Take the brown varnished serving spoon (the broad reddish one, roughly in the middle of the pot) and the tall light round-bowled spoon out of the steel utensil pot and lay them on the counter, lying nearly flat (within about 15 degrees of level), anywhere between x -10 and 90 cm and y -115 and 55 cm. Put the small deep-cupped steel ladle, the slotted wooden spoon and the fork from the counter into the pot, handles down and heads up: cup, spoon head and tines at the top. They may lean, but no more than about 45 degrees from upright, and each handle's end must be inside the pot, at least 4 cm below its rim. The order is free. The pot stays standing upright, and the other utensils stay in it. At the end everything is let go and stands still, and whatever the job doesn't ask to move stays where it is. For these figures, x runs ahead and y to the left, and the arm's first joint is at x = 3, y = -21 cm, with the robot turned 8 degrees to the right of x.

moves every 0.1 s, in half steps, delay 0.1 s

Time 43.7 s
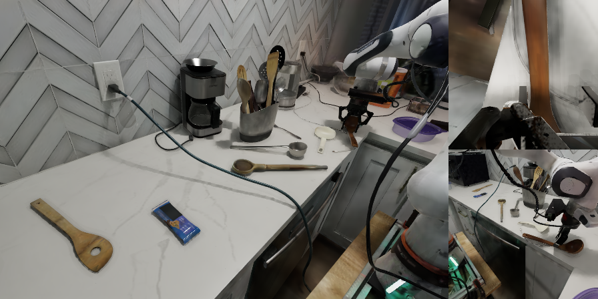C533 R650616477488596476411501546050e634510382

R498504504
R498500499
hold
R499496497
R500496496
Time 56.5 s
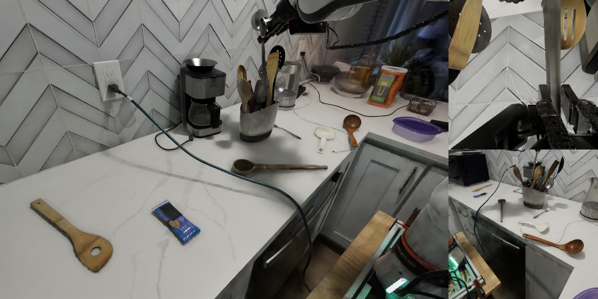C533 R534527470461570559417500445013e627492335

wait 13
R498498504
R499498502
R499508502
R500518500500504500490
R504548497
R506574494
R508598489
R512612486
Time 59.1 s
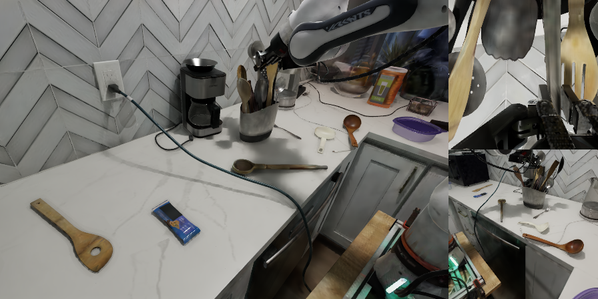C533 R534553470461571559416499445013e625492338

R514564482
R511544483
R510530485
R509518487
R507510488
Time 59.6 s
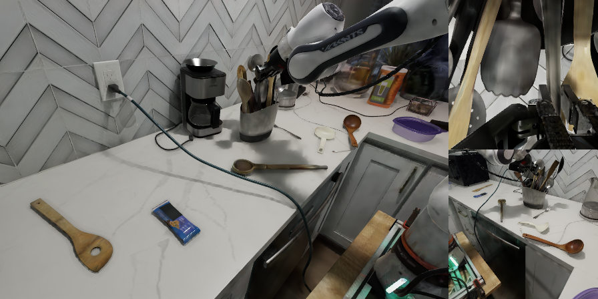C533 R535562469461571559416499445013e624493340

R507508488503504499526
R506506489503504499526
R507508488503502499525
R507508488501502498516
R508508489501502498507
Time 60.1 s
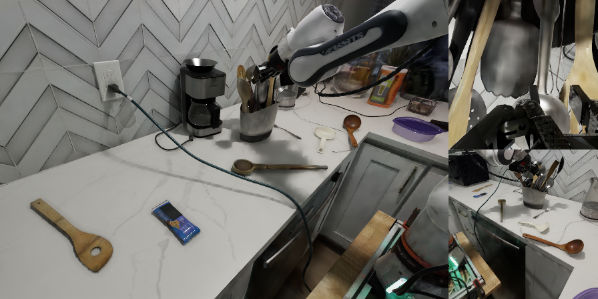C533 R535563469461570560416500446035e624493340

R507504490
R506500492
R506498494
R504496493
R502496496
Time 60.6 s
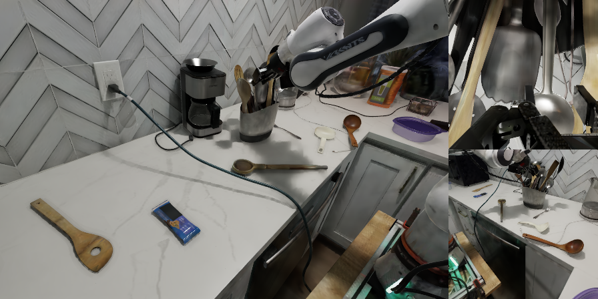C533 R536564468462570561415500447039e624493339

hold
hold
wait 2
R504496497
R506490492
R515474481
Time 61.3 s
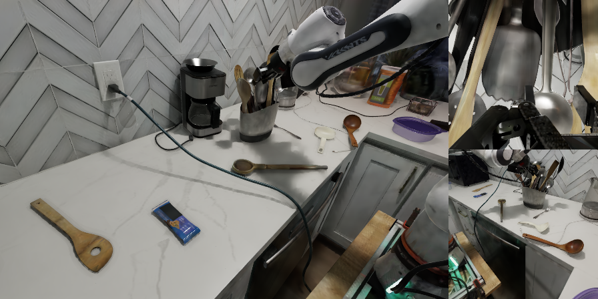C533 R536563467462570561415500447039e625492338

R523460469
R544460460495498497500
R560466455489498494500
R586498462484496492500
R600526470479494489500
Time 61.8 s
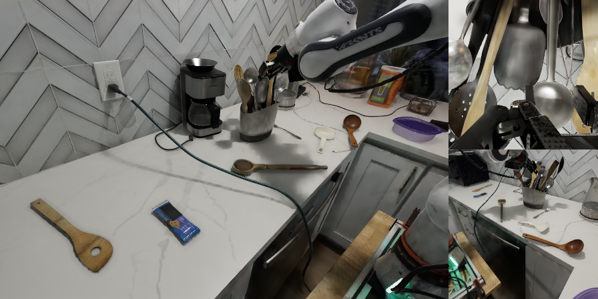C533 R542557464464571561415501448039e629492332

R613566483472490485495
R618594495468488483495
R611614505463484480500
R602624514459482478500
R578634524455480474500
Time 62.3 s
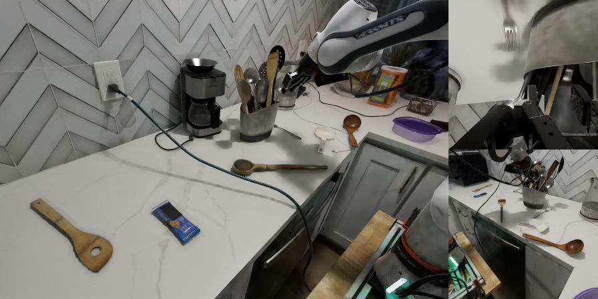C533 R567571462472584546416502446033e635492330

R559642538452480470500
R532632551456482472500
R513622561460484474500
R496594559467486480500
R488570552476488485500
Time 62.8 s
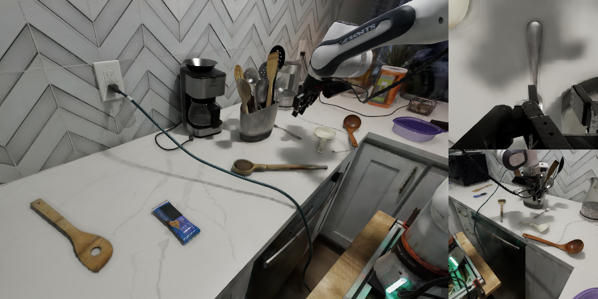C533 R582595464487597519421502439033e629493344

R483538541486492492500
R481516531492494498500
R482502522495494502500
R483496516496494503500
R484496514496494503500
